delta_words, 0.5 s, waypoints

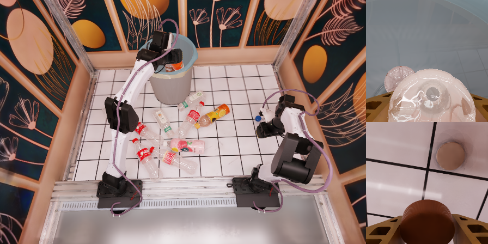R 364 866 415, -7 99 10, 98 5 20, 39. L -67 692 758, 29 62 73, 96 -22 -19, 55. Camera 952, -2 87 49, 100 3 0

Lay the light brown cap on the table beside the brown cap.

R right 17 down 66 near 7 tipnear 6 cw 1 tipright 4 close 39 L right 12 down 56 near 4 tipnear 8 cw 12 tipleft 3 close 40
